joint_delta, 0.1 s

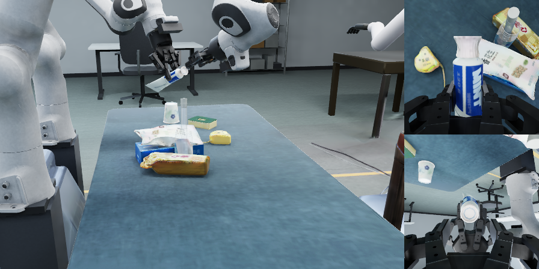R joints 6 22 0 -99 51 82 4, 503 5 312, -51 72 -46, -82 -58 0, 50. L joints -5 -23 -10 -153 -37 146 23, 436 102 263, 25 -35 -90, -82 -58 0, 27. Camera 278 -1250 477, 18 93 -30, 98 -19 0

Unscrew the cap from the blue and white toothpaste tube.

R516489510461510538492501 L500500500500500500500485
